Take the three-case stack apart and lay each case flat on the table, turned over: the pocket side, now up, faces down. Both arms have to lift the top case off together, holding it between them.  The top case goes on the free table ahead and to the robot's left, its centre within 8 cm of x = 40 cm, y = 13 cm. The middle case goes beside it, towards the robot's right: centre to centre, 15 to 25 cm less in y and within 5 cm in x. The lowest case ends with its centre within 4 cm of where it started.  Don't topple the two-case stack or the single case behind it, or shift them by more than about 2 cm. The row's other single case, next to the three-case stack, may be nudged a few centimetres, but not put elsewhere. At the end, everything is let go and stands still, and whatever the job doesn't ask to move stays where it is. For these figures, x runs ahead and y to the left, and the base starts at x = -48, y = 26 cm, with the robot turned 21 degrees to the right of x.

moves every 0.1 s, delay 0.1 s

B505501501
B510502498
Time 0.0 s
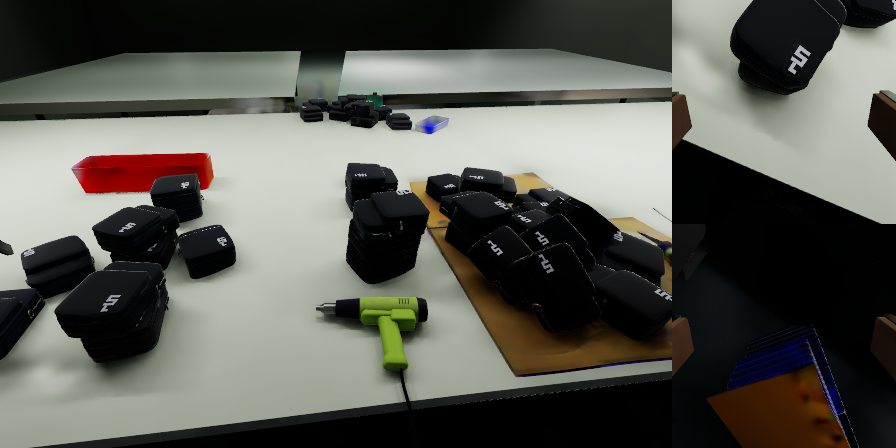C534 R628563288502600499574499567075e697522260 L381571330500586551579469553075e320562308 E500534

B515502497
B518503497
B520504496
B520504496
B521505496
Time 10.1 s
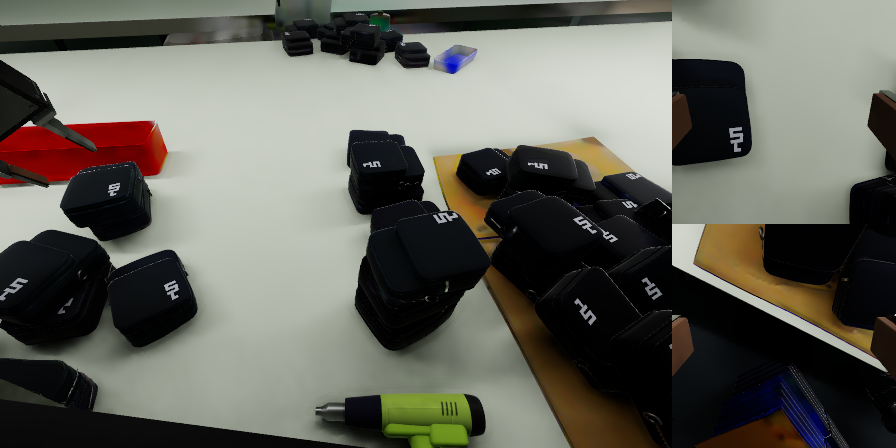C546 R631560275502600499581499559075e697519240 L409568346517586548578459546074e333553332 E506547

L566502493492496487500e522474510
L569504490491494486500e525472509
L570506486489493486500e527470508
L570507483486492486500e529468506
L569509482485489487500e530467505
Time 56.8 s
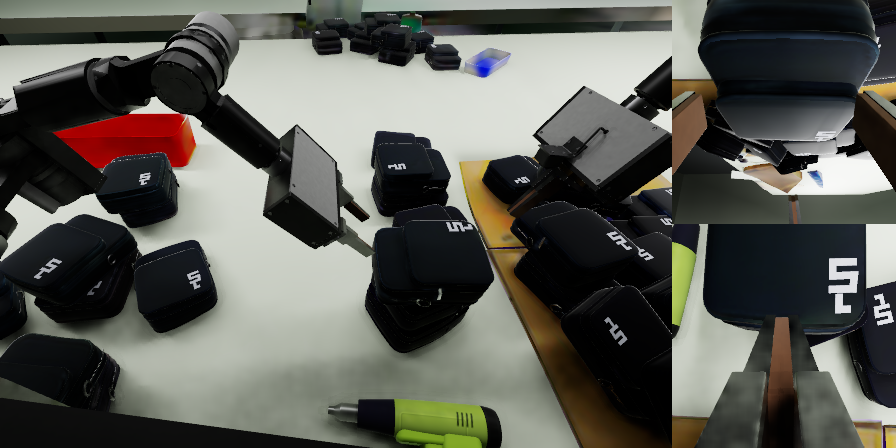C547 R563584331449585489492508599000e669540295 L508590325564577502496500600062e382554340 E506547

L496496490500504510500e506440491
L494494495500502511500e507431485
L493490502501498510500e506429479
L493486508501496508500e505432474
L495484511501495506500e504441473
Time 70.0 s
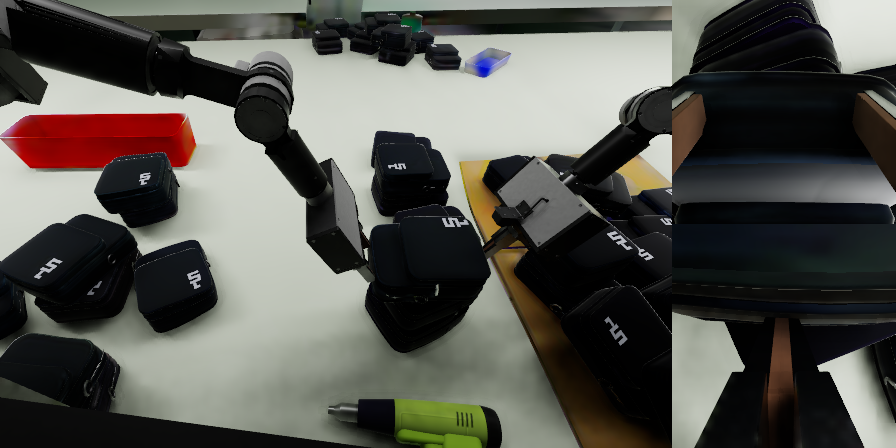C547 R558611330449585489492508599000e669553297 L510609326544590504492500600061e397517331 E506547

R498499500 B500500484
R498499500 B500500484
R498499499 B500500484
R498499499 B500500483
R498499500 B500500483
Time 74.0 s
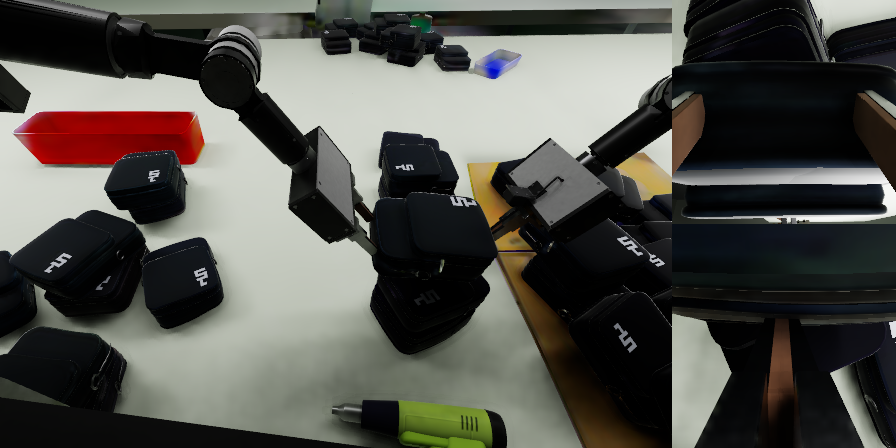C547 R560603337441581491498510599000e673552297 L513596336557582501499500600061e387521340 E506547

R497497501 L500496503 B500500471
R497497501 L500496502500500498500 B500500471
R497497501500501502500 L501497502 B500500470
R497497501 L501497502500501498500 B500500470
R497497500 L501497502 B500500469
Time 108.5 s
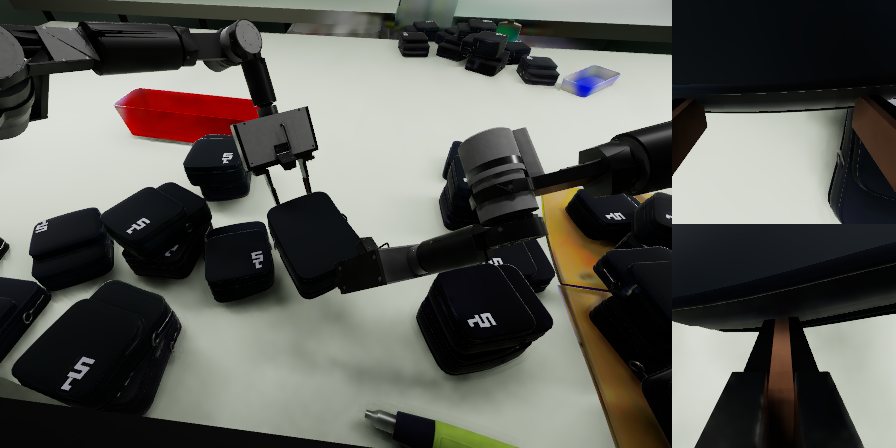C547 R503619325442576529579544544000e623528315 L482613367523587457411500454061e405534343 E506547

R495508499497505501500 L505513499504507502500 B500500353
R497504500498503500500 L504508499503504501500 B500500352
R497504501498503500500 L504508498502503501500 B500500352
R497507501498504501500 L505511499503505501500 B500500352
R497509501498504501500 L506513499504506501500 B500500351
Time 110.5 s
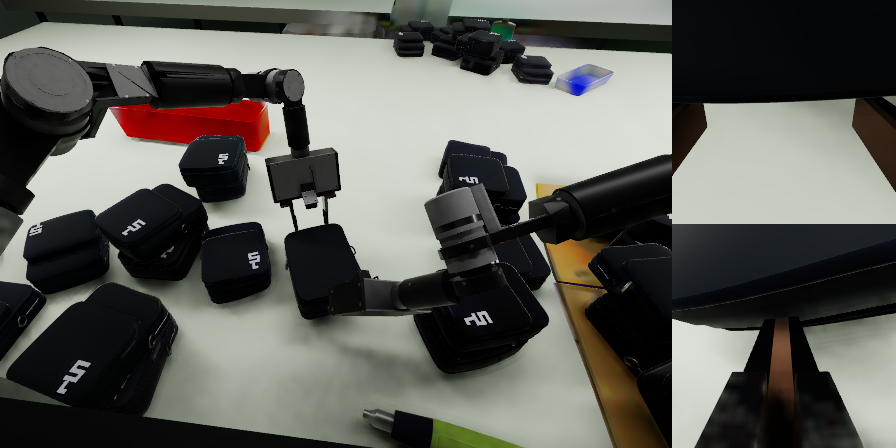C547 R502638323445578530583550524000e617543320 L489636369509594469404500471061e419543342 E506547

R500504502e503510502 L502505498 B500500359
R500502502 L502503497 B500500358
R500502502 L502503497 B500500356
R500503502 L502504498 B500500358
R500503502 L502504498 B500500359
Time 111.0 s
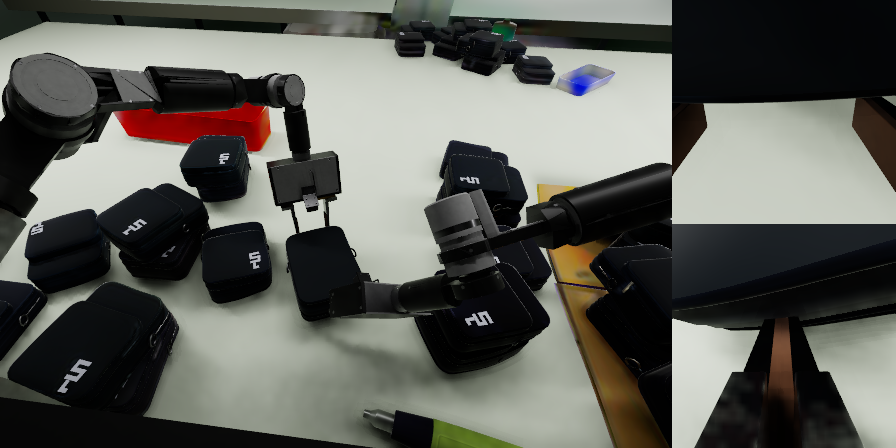C547 R502640323445578531583550524000e618546320 L490638369510594469404501472061e419544342 E506547

R500502503500501500500 L502503497 B500500360
R501502503 L501502497499501500500 B500500359
R501502502 L501502497 B500500361
R500502502 L502503497 B500500362
R500502502 L502503497 B500500363
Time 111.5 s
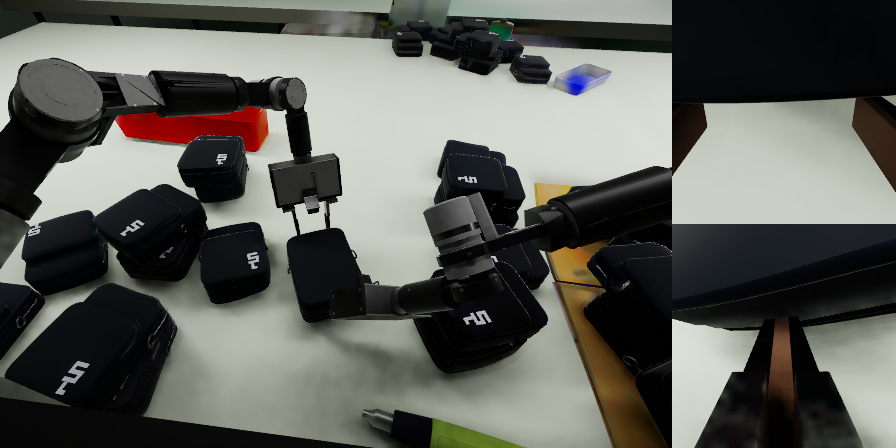C547 R502641323445578530584550523000e618548320 L490639369509594468404500472061e420546342 E506547

R500502502 L501502498 B500500362
R500501503 L501502498 B500500362
R500501503 L502502497 B500500360
R500502502 L501502497 B500500358
R501502502 L501502497 B500500357
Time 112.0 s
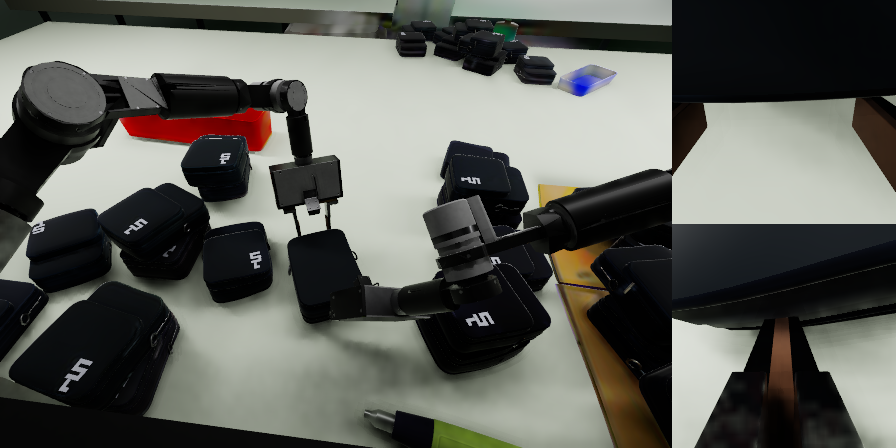C547 R502642323445578530584550523000e618548320 L490640370510594468404500472061e420547342 E506547

R501502502 L501503497 B500500355
R500502503 L501503498 B500500355
R500502503 L501503497 B500500354
R500501503 L501502497 B500500354
R500500502 L501501497 B500500353
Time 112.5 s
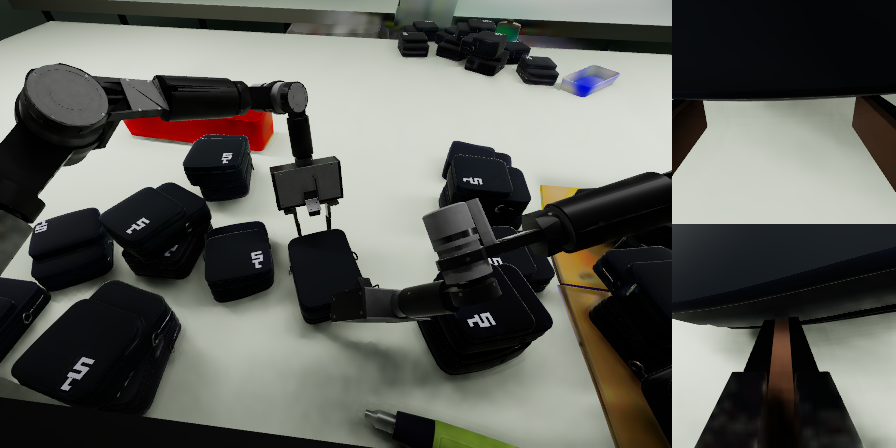C547 R502644323445578530583550524000e618549321 L491641370510594468404501472061e421547342 E506547

R500499502 L500501497 B500500353
R500499503 L500501498 B500500352
R500500503 L501501498 B500500352
R500500502 L501501497 B500500352
R500499502 L500501497 B500500351
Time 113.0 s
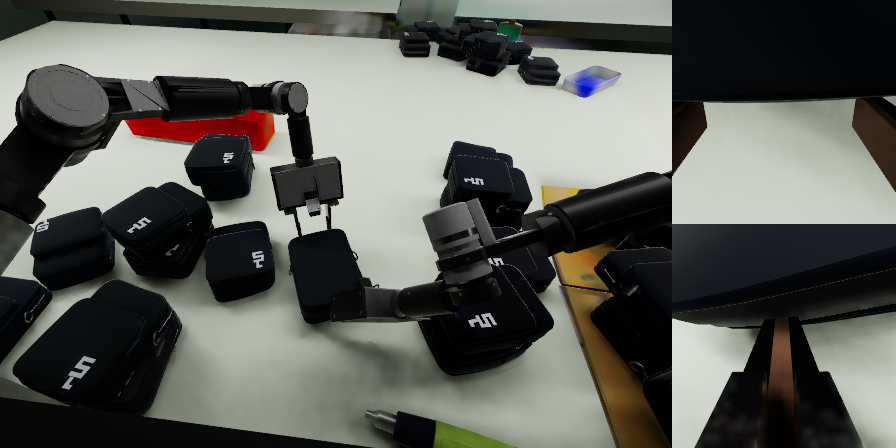C547 R502644323445578530583550523000e618549321 L491641370510594468404501472061e421547342 E506547

R500499502 L500501497 B500500351
R500500502 L500501497 B500500350
R500500502 L500500497 B500500350
R500500502 L501500497 B500500349
R500500503 L501501498 B500500349
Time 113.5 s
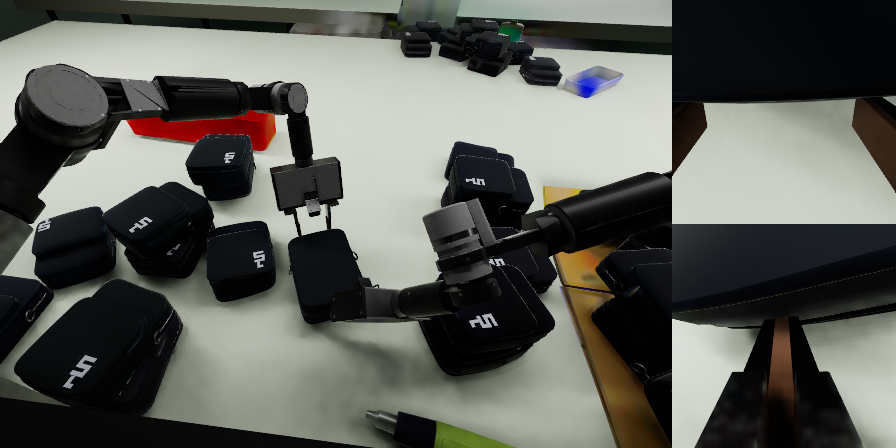C547 R502644323445578530583550523000e618549321 L490641369510594468404501472061e420547342 E506547

R500499503 L500501498 B500500349
R500499502 L500501497 B500500348
R500500502 L501500497 B500500348
R500500502 L501500497 B500500347
R500499502 L500501497 B500500347
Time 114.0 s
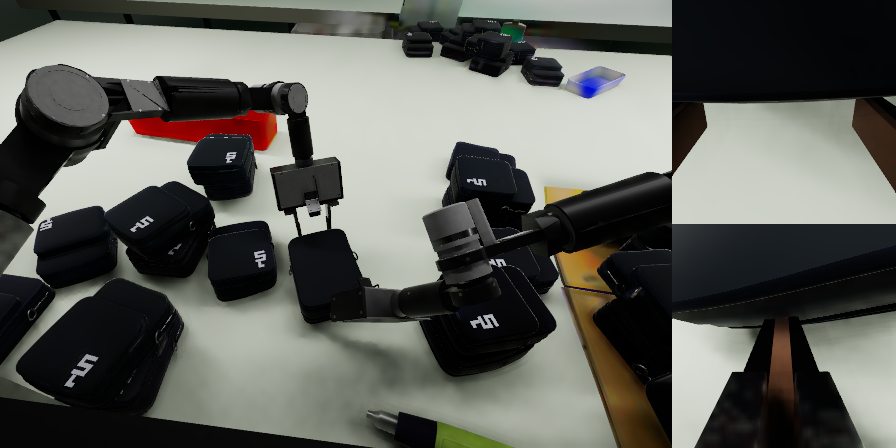C547 R502644323445578530584550523000e618549320 L491641370510594468404501472061e421547342 E506547

R501497501 L499498503 B500500346
R501494500 L498495508 B500500346
R501493500 L498494510 B500500346
R501495499 L498496508 B500500348
R500492499 L499493505 B500500355
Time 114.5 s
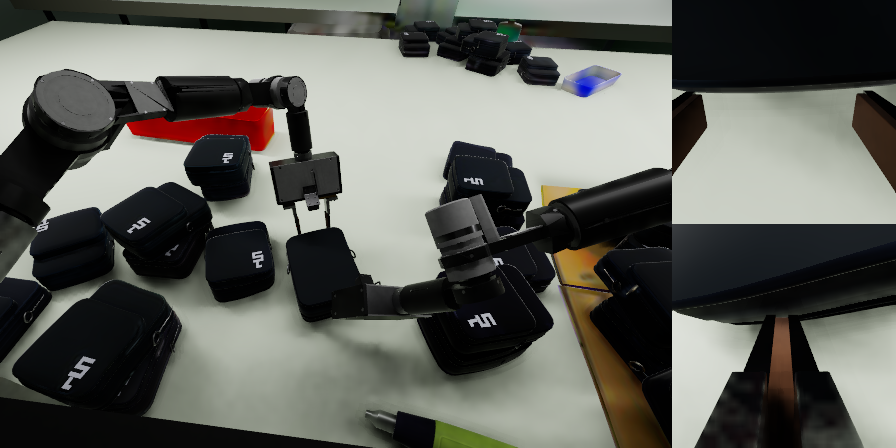C547 R504641323446578532584550523000e620547318 L492639372509594467404500474061e425549343 E506547

R500488499 L500489504 B500500369
R500487499 L500487504 B500500391
R500487499 L499487504 B500500417
R500486499 L499486504 B500500443
R500486500 L499486504 B500500466
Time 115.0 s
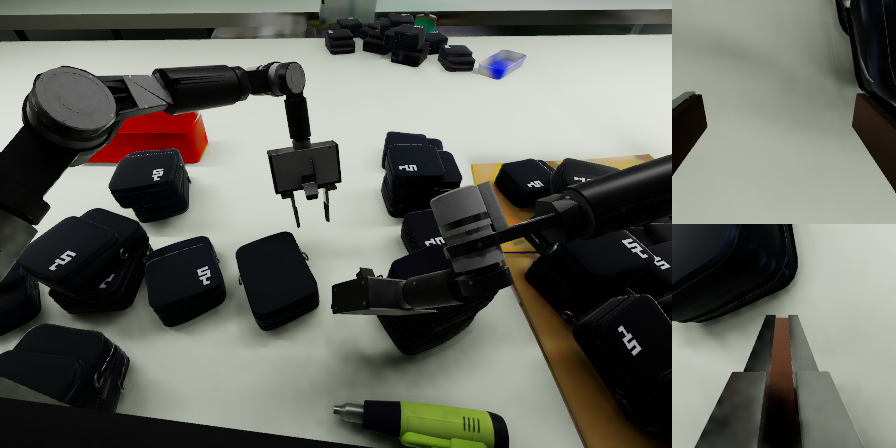C547 R502633323446578533584550521000e616541319 L490631376508594467403500475061e420545344 E506547

R500488500 L499488504 B500500481
R499488500 L498488502 B500500491
R498487500 L496487500
R497486500 L495487499
R497486500 L496487500
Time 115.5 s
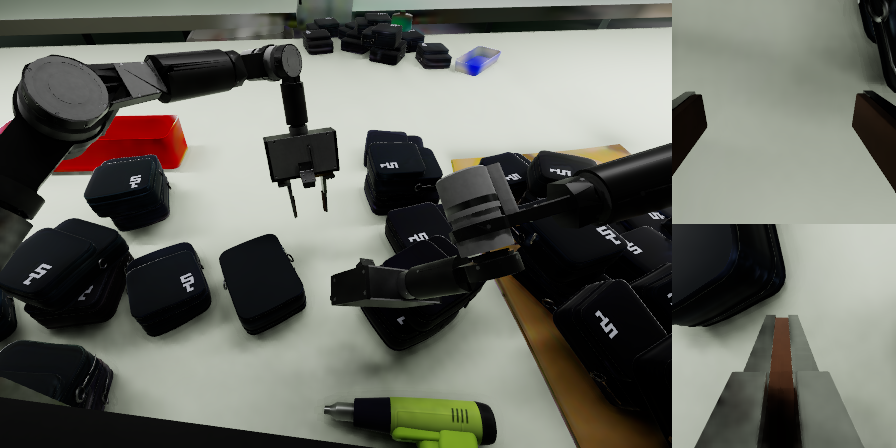C547 R497627319445578530583550525000e614536316 L481625371510594467404500471061e416542336 E506547

R497487500500499500500e503495498 L496486500
R497487500e503496498 L496486500500499500500
R497487501500499501500 L496487499
R497487501 L496487499
R497487500 L496487500500499500500
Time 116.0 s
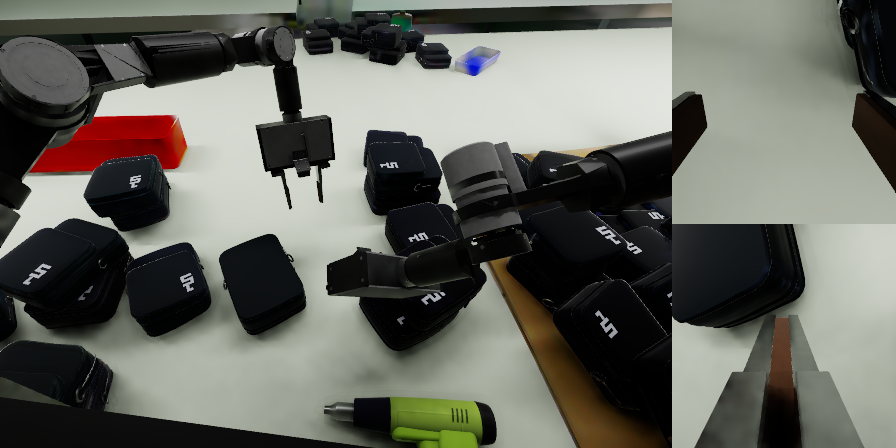C547 R495620319444577530583550526000e614533315 L479618371510594467404500470061e413537336 E506547

R497487500 L496487500
R497487500500499500500 L496487499
R497486500 L496486499500499500500
R497486500500499500500 L495486500
R497487500 L495487500
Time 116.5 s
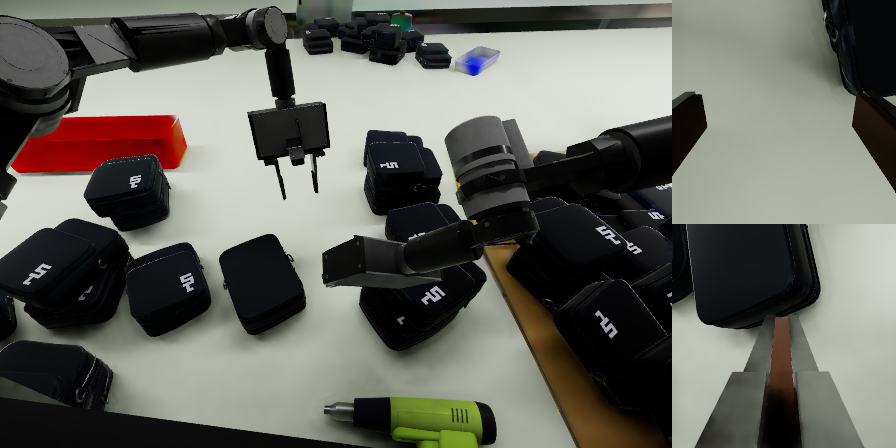C547 R494613318444577529582550527000e615528314 L477611371511594467405500469061e411533335 E506547

R497487501 L496487499500499500500
R497487501501499500500 L497487499
R497487500 L496487500
R497487500 L496487500500499500500
R497486500500499500500 L496486500
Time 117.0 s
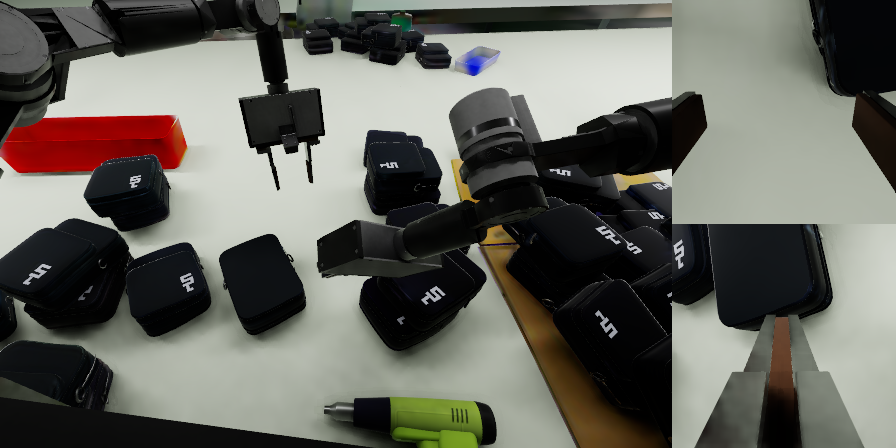C547 R492606318443577529582550528000e615525312 L475604370511594467405500468061e409529334 E506547

R497486500 L496486499
R497486500 L497486499
R498487500 L497487499500499500500
R499493500 L498493500
hold
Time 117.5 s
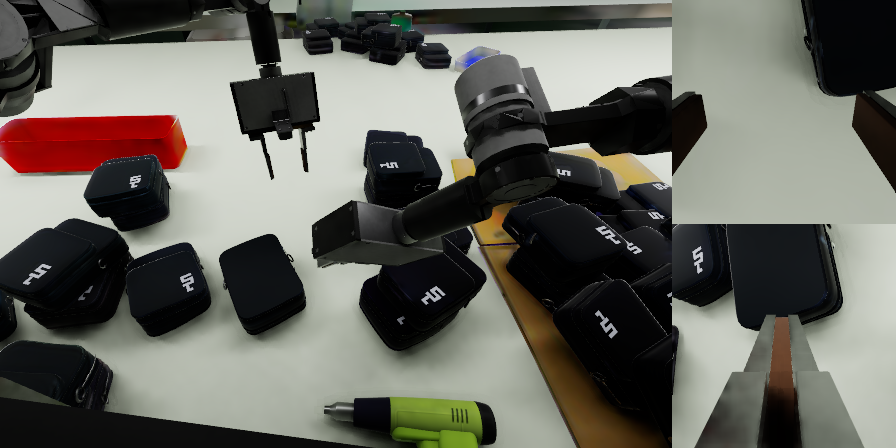C547 R491599318443577528582550529000e615522311 L473597370511594468406500466061e407525333 E506547

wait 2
B500500495
B500500489
B500500485
B500500482
B500500480
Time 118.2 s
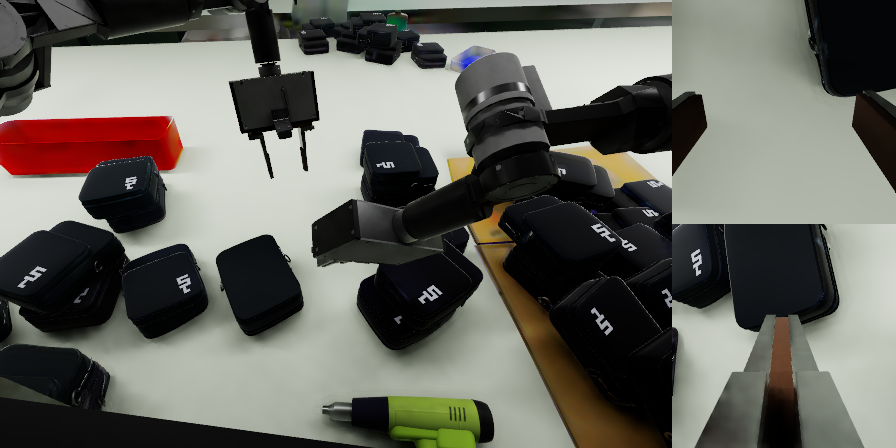C547 R491599318443577528582550529000e615522310 L473597370511594468406500467061e407525334 E506547

B500500479
B500500479
B500500479
B500500479
B500500479
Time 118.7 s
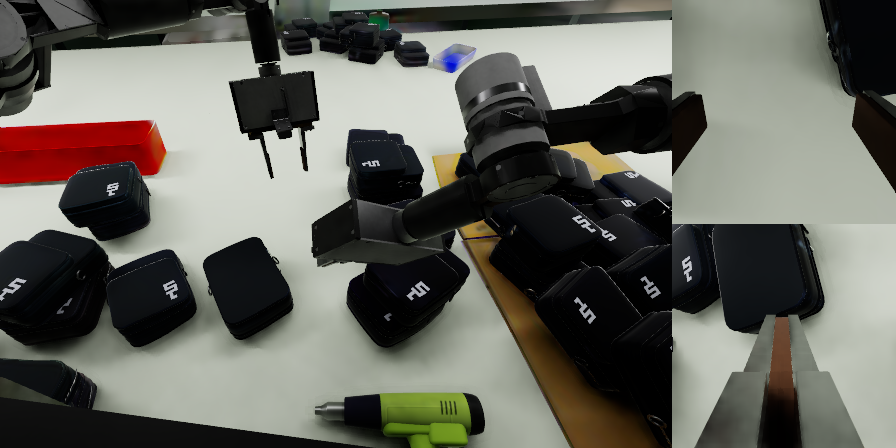C547 R494600326444577530582550527000e618523315 L477598378511594467405500469061e410526343 E506547

B500500479
B500500479
B500500479
B500500479
B500500479
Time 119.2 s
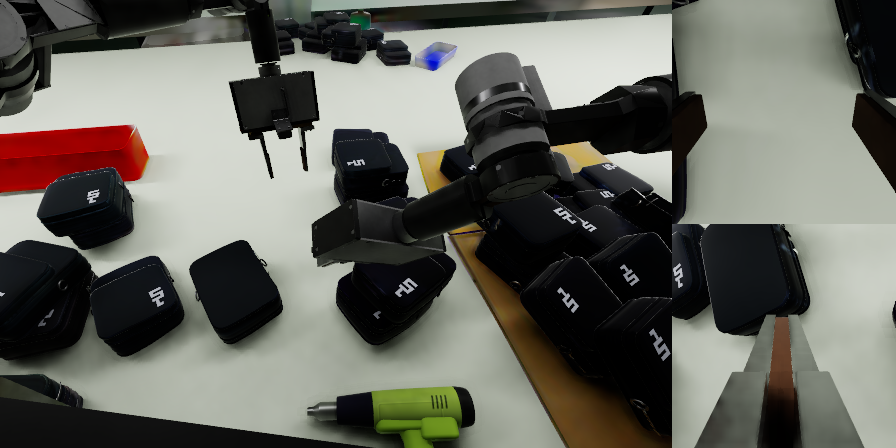C547 R494600326444577530582550527000e618523315 L477598378511594467405500469061e410526342 E506547

B500500479
B500500489
B500500500
B500500509
B500500510
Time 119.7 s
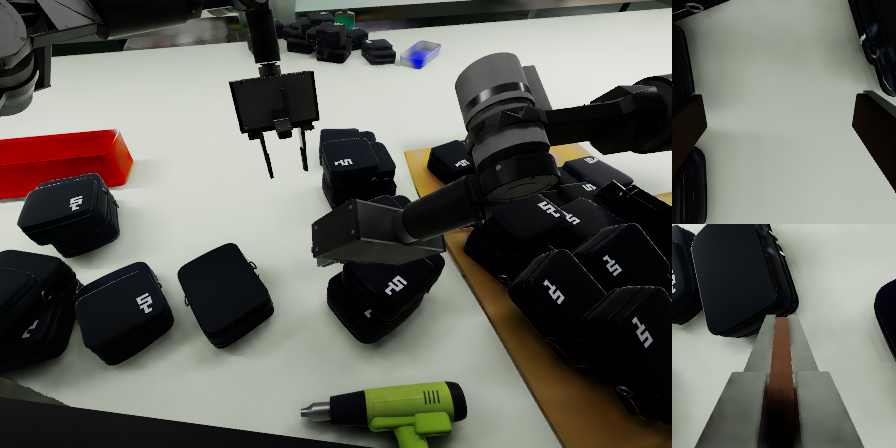C547 R492600324443577529582550528000e616523316 L474599376511594468406500467061e408527339 E506547

B500500507
hold
hold
hold
hold
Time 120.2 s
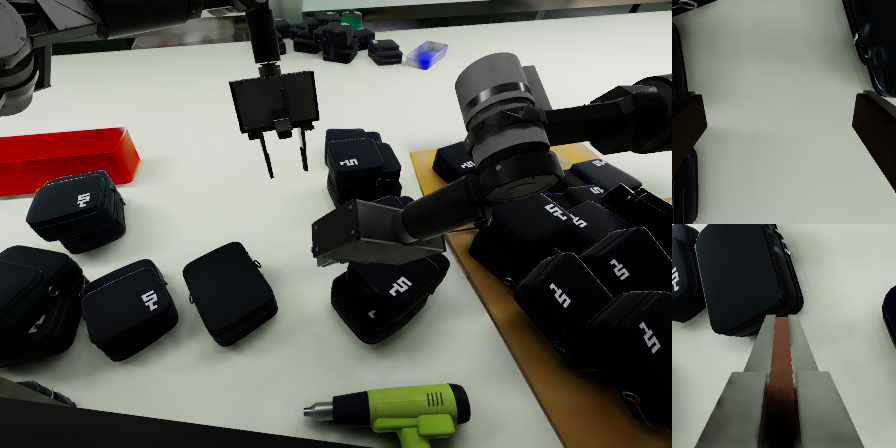C547 R494600322444577529582550527000e618523312 L477598374511594467405500468061e410526338 E506547

R500500500500499500500e501502501
R501500502e502502501
R502500504501498499500e501502501
R502500506502497498500e501502501
R503499508503497497500e501503501
R504499509504497496500e502504501
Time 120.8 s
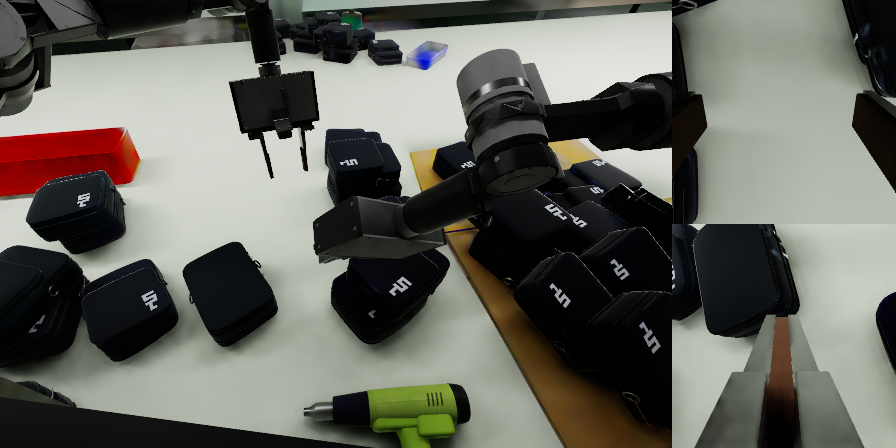C547 R495600324444578529582547531000e619523312 L477598374511594467405500468061e410526338 E506547

R505499510504496496500e503504501
R506499512504494496500e504504501
R507499514504494496500e505505501
R507499514504494495500e504505502
R508499514505493494500e504506502
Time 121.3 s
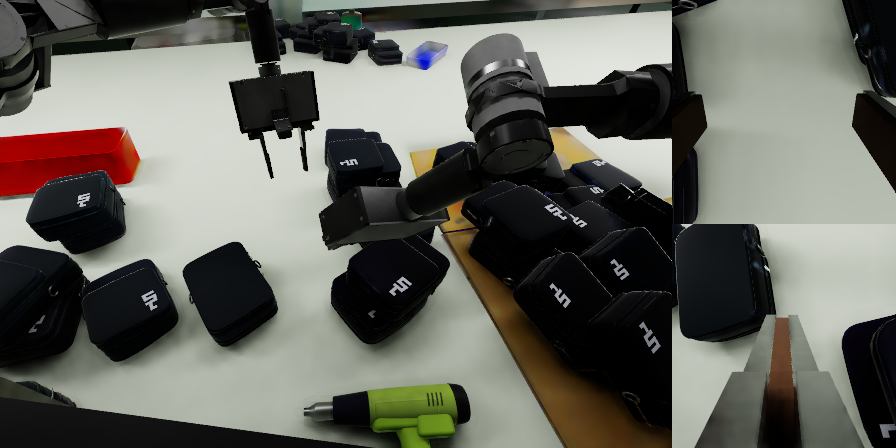C547 R498599330448580530582537543000e620526313 L477598374511594467405500468061e410526338 E506547

R510500515505492494500e505506502
R511500516504492494500e506506502
R512500516504491493500e505507502
R512500516505490493500e505508502
R513500516504489493500e506508502
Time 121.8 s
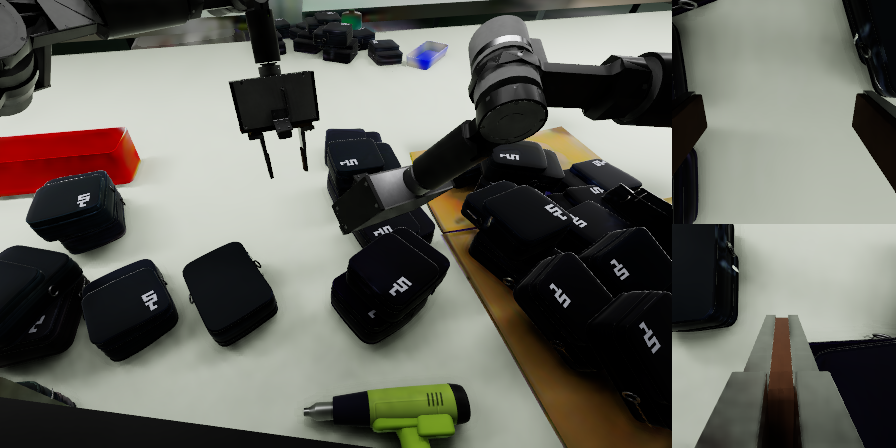C547 R504599338454584530578522558000e623529314 L477598374511594467405500468061e410526338 E506547

R515501516504489493500e506508502
R515501515504488493500e506508502
R516501514503487492500e506508502
R517501514502487493500e506508502
R517501513502487494500e507508501
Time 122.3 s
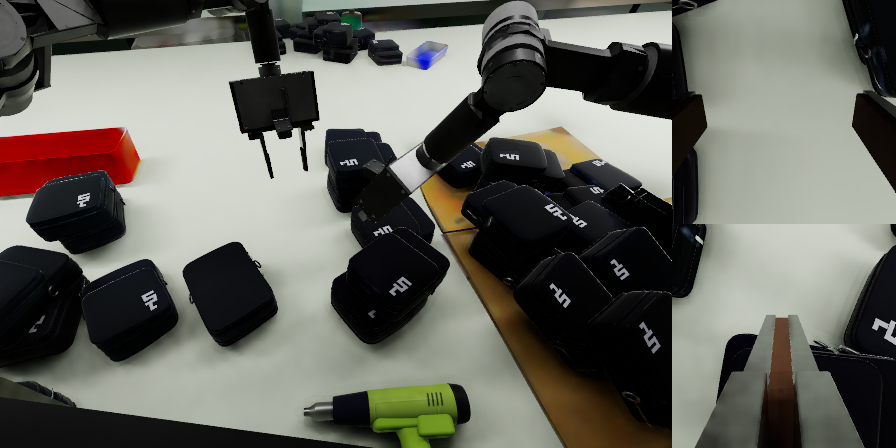C547 R513599347460588526564507576000e626533315 L477598374511594467405500468061e410526338 E506547

R517502512502486493500e506509501
R518502511501485494500e506509501
R518502510501484495500e507509501
R519502510501484495500e507509501
R518502508500484496500e506509501
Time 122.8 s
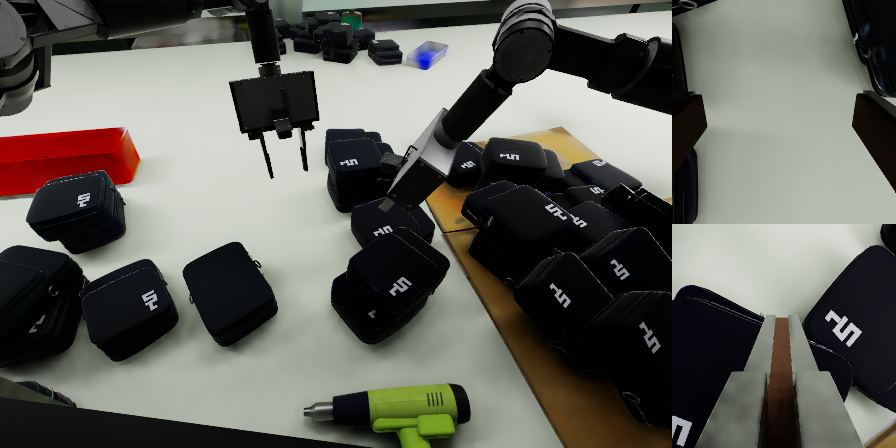C547 R523600352465592518540498592000e629537315 L477598374511594467405500468061e410526338 E506547

R518502507500484496500e506509501
R518502506500483497500e506509501
R518502505499483498500e506508500
R518502505499484498500e506508500
R517501504499484499500e506509500
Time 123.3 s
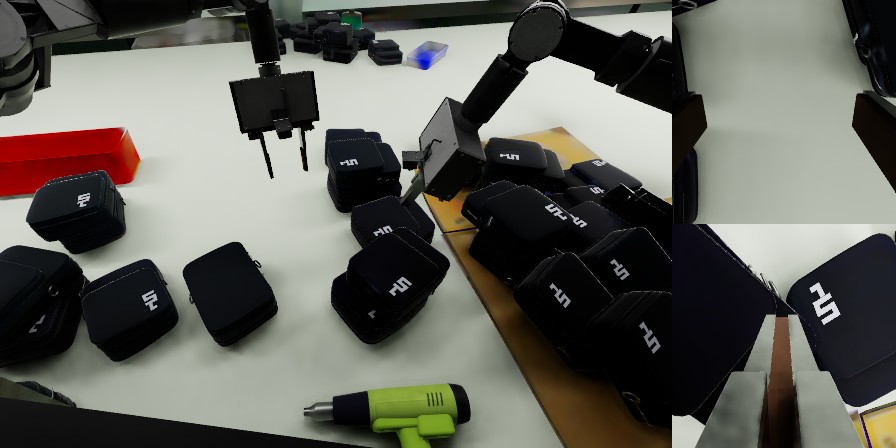C547 R533601356467594506509496600000e633541315 L477598374511594467405500468061e410526338 E506547

R516501503499483500500e507509500
R516501503499483501500e507508500
R516501502499484502500e507508500
R515501501499485502500e507508499
R514501501499486502500e506507500
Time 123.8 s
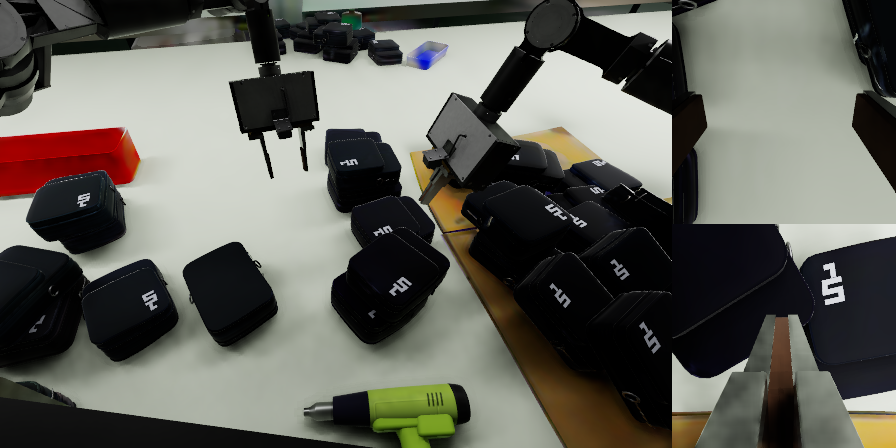C547 R542601357466594493474498597000e636546315 L477598374511594467405500468061e410526338 E506547

R514501501500486503500e506507499
R513500500500487504500e506507499
R512500500499488503500e504506500
R511500500499488503500e503505500
R510500499500489504500e504505500
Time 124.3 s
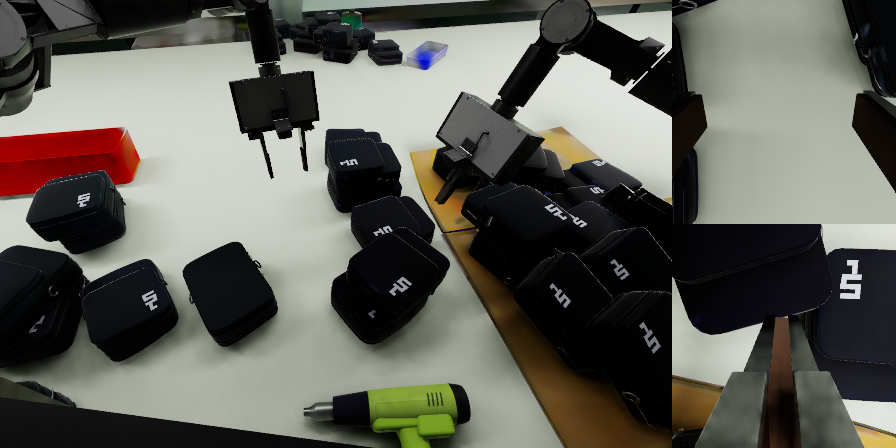C547 R549601357464592485454497589000e638549315 L477598374511594467405500468061e410526338 E506547

R509500500500491504500e504505499
R508500500500492503500e502504500
R507500499500493503500e502504500
R506500499500494503500e501503500
R504500500500495502500e500502500
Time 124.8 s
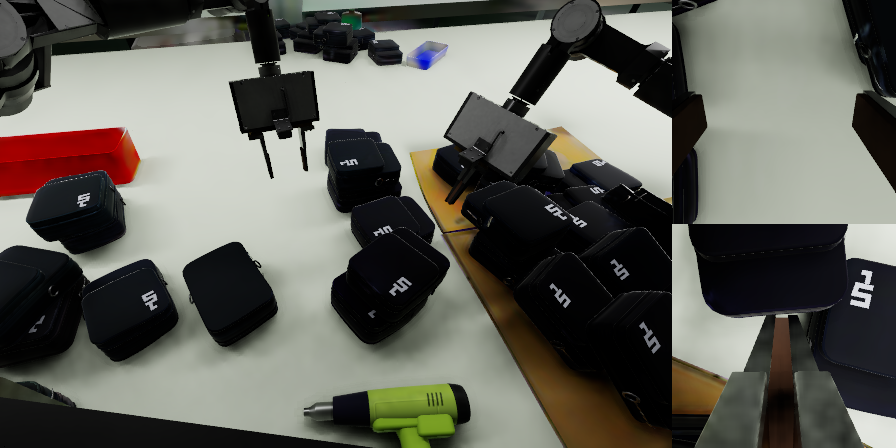C547 R553601356461590479440493580000e640551315 L477598374511594467405500468061e410526338 E506547

R503500500500496501500e499502500
Re500501500
Re500501500
hold
hold
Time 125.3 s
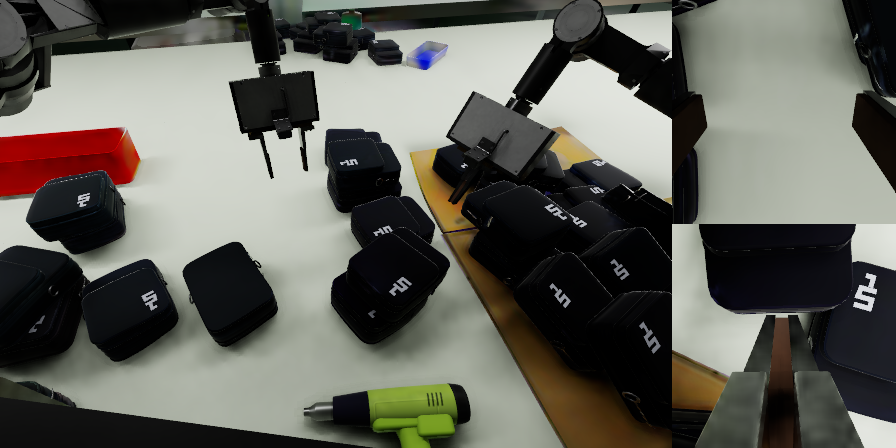C547 R554601356461589477437492577000e640551315 L477598374511594467405500468061e410526338 E506547

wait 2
L501502498501501500500e499498500
L504506490502505501500e499496499
L508510480504510503500e500495498
L512514472507515504500e501493497
L516515465509519503500e501491496
L519513460512524502500e501490495
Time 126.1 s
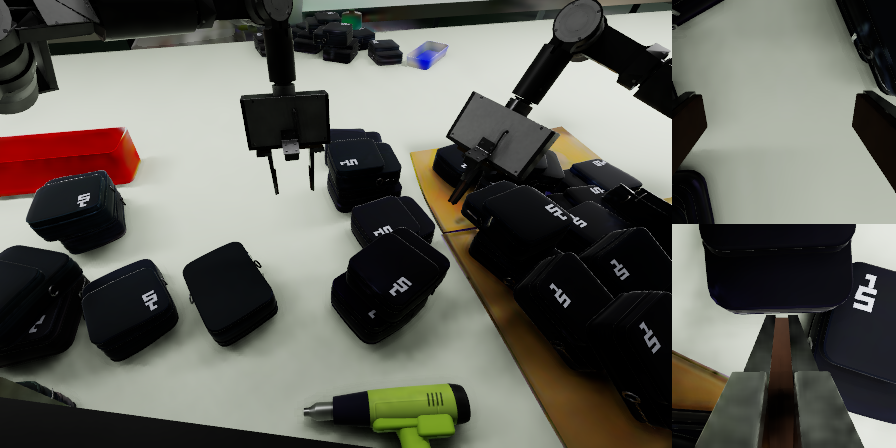C547 R554601356461589477437492577000e640551315 L481603364502597475401498486061e410523337 E506547

L523509458515528500500e500489495
L527505456517531496500e500489494
L530499454518532494500e499489494
L532493452518533492500e500490495
L533489452517532489500e500491495
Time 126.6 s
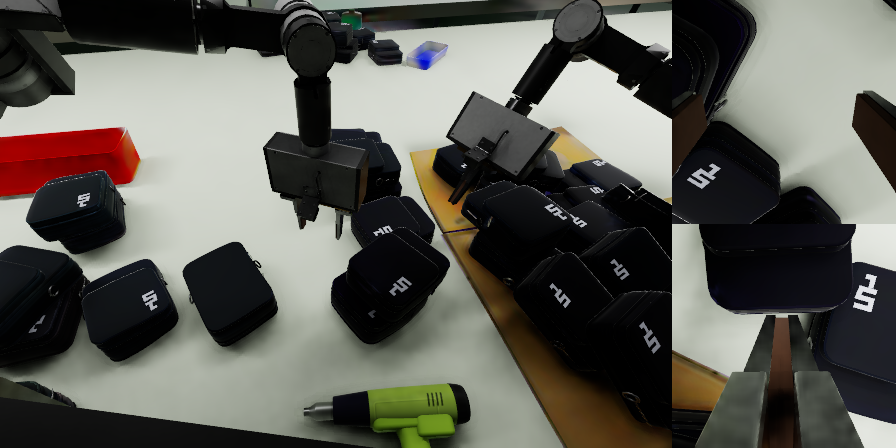C547 R554601356461589477437492577000e640551315 L497606338505599509411500546061e410518334 E506547

L530486453515529489500e499492496
L524486458513525490500e500494497
L518488467509519491500e499496498
L510493480505511495500e500498499
L503497492502503498500e501499499
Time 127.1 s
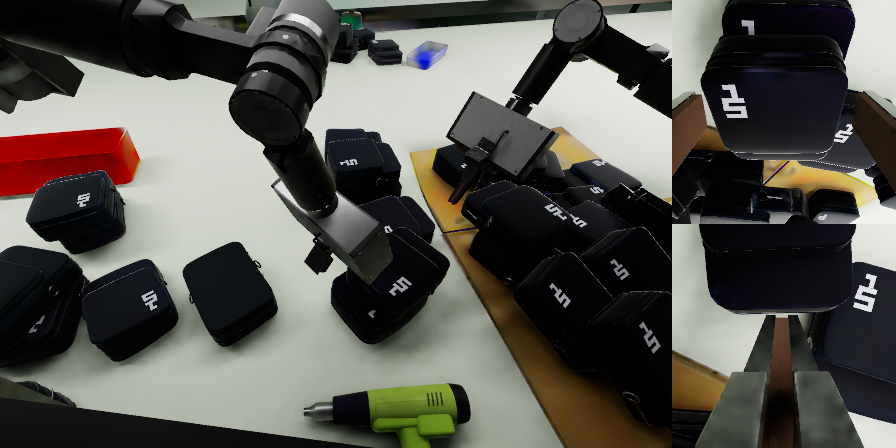C547 R554601356461589477437492577000e640551315 L508600320527594522436500576061e410515333 E506547

L501499498
hold
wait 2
R498506500499499501500 L502505501501500499500
R496511500 L504510503502499498500
R496511499 L503510503
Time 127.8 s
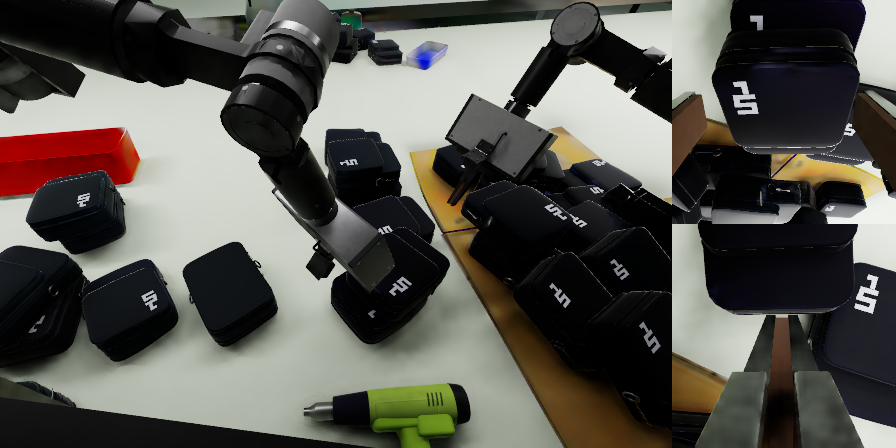C547 R553603356461589476436492577000e640553315 L509600319530592524436500577061e410515332 E506547

R497511499500499500500 L503510502501499499500
R497513499 L503512502
R497514499499499501500 L503513502501499499500
R497514500 L503513502502499498500
R497514500499499501500 L503513502
